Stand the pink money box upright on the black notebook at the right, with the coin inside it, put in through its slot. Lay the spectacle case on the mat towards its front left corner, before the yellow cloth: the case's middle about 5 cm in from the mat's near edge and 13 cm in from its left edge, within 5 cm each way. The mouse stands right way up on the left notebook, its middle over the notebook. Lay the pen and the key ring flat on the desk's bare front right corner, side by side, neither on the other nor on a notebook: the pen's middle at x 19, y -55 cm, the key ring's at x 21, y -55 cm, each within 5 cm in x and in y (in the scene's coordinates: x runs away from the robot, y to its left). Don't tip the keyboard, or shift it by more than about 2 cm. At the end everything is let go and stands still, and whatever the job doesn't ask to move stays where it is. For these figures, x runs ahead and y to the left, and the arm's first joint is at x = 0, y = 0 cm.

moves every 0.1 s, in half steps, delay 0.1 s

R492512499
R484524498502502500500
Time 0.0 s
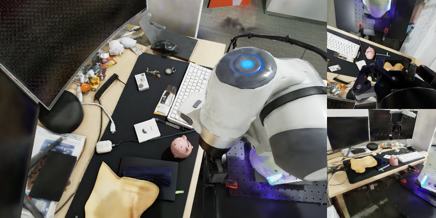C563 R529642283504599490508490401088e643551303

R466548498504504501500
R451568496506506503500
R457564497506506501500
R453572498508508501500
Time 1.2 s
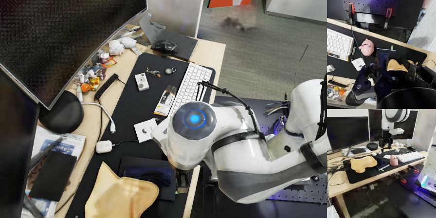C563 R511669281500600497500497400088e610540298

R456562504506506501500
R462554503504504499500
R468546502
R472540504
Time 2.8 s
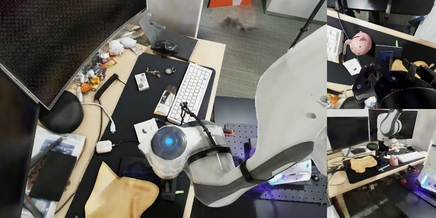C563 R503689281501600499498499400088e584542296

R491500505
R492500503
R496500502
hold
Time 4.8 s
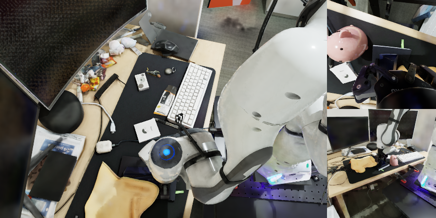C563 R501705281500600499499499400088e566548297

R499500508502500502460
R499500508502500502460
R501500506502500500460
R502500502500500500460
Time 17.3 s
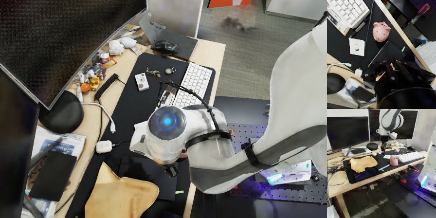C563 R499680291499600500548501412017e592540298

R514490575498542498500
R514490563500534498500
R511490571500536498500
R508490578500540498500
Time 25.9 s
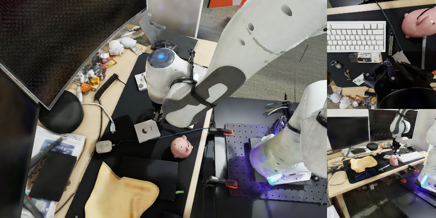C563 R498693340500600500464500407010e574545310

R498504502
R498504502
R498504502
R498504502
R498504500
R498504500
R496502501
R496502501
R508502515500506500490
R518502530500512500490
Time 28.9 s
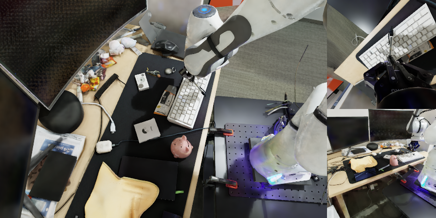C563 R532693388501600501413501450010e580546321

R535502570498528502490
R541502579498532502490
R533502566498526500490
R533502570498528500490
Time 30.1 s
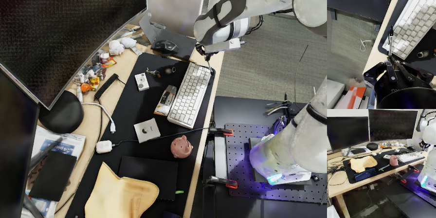C563 R553693416501600501401501489010e577550331

R536504574496530502490
R541504583496532502490
R531504571498526502490
R534506574498528502490
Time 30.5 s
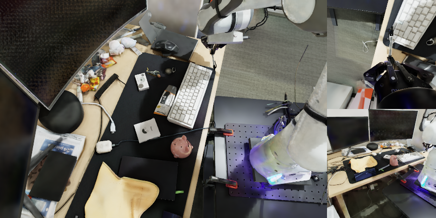C563 R559693425501600501400501501010e576553335

R534508576498530502490
R537508584499534504490
R539526582499532504490
R534542576498526502490
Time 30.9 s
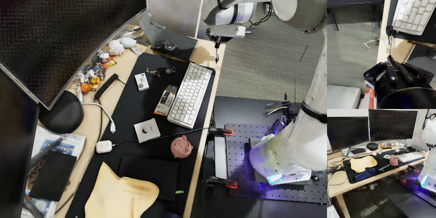C563 R565693434501600501401501516010e575556340

R519544554498518502490
R503554536498510502490
R491556521499506504490
R484554516499504504490
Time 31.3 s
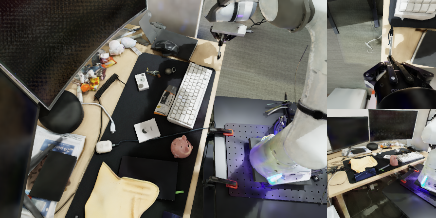C563 R571699441503600500403503524010e573562347

R486550516501502506490
R486536518503502506490
R488530520503500506490
R488526518503500508490
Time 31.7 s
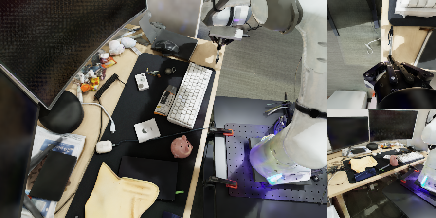C563 R571705440503600498403504525010e571565350

R488526518503500508490
R488524518505500507490
R490524517505498505490
R488526516505498505490
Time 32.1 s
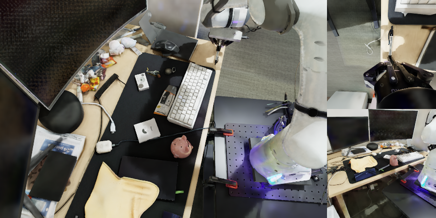C563 R570707441503600498404503526010e570567351

R488526516503498508490
R488522516503498508490
R490516515503498508490
R490512517505498507490
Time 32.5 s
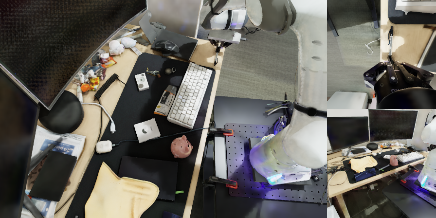C563 R570709441503600498404503527010e570568352

R488510516505496507490
R488508516505496507490
R490508513503496506490
R493508511
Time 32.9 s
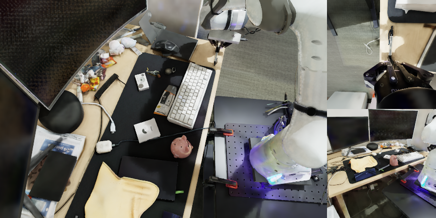C563 R570709441502600499403502526010e570568352

R495506509
R497504506
hold
hold
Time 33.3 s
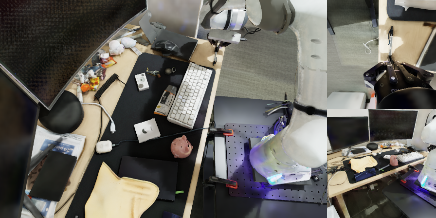C563 R569710443500600500403500525010e570569353

hold
hold
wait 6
R500502498500500500515
R500502498500500500515
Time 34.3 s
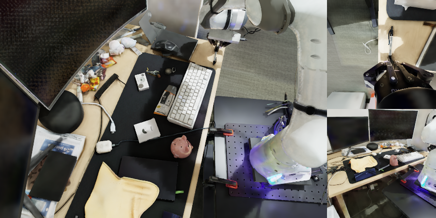C563 R569710443500600500403500525010e570569353

R500502498500500500515
R502502498500502500507
R504500498
R504500498
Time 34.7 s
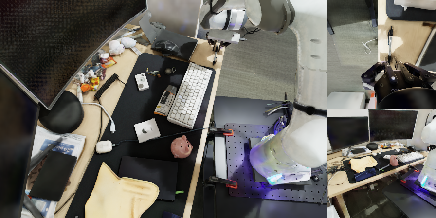C563 R568710443500600500403500525025e570569353

R504500498
R504500498
R504500498
R504500498
R504500498
R504484498
R504466498
R497428494500502500530
R489392489500502500530
R458394471498512500528
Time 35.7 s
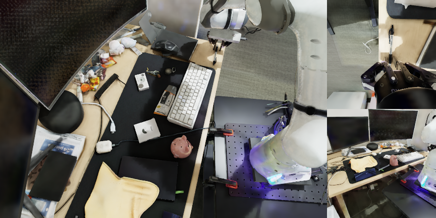C563 R570707444501600501404500527037e570567351

R431408450498524500519
R424434439496528501510
R419456432496530501500
R421466434496532499500
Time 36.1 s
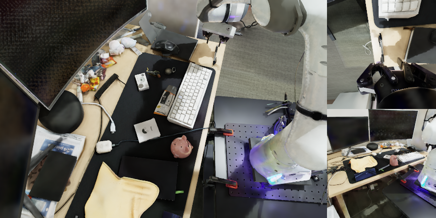C563 R561698441499600502407499537056e569563345

R421468436496532499500
R445470451498522498500
R443470453498526498500
R441470451498532498500
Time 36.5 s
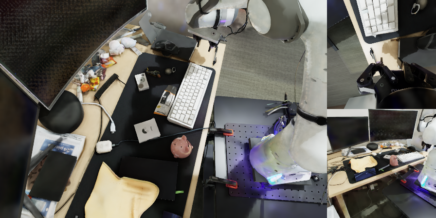C563 R548698433500600501415499552056e565561340

R443470453498532500500
R431470448498532500500
R426472445498534500500
R422472444498536500500
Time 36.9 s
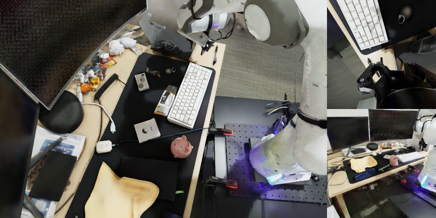C563 R539697428500600501424499564056e562560337

R418474442498538500500
R416474440496538501500
R422474444496536501500
R422482446496540501500
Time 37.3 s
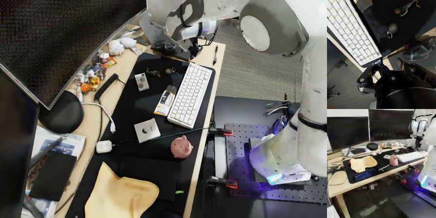C563 R527697421501600502437499578056e559560332

R423488447496542502500
R440490459496534502500
R447498466496526501500
R454504474496520501500
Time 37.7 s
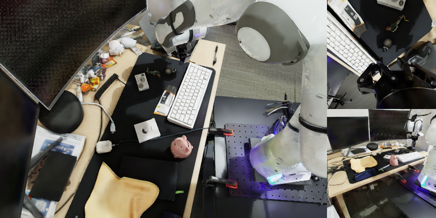C563 R516697413500600501454499589056e555561328

R455506478498516498500
R455506482498514500500
R456502488498512500500
R461500491498508500500
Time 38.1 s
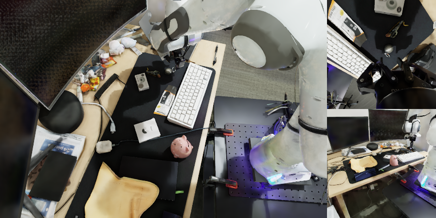C563 R512700409501600500461500592056e553562327

R465498494498506500500
R467498494498506502500
R467498494498506502500
R467498492498506502500
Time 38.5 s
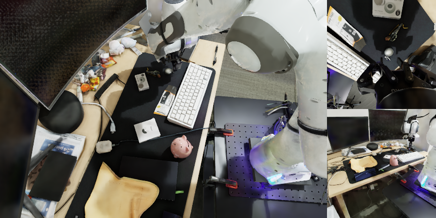C563 R510702409501600500464500593056e551563326

R467498494498506502500
R469494496
R473492497
R476490499
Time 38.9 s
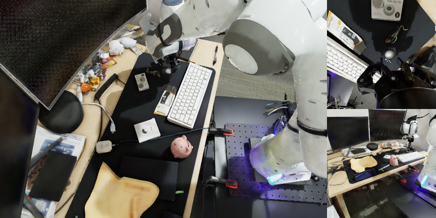C563 R508703408501600500466500594056e550564326

R478488501
R478488501
R478488499
R482488498
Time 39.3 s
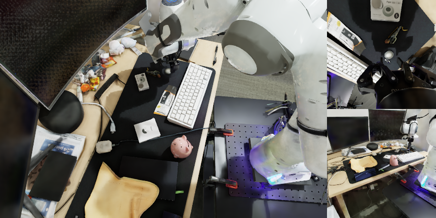C563 R507703408501600501466500594056e550564326

R487492496
R495494495
R499498496
R502498498
